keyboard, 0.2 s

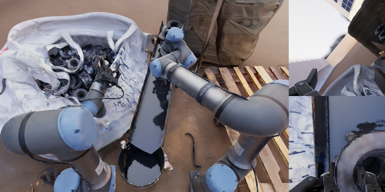R 79 647 747, -19 94 28, 95 25 -19, 35. L -185 499 669, 28 -23 93, 65 76 0, 88. Camera 1148, -2 78 63, 100 2 0

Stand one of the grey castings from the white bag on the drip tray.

R> a2 f3 w2 l2 x35
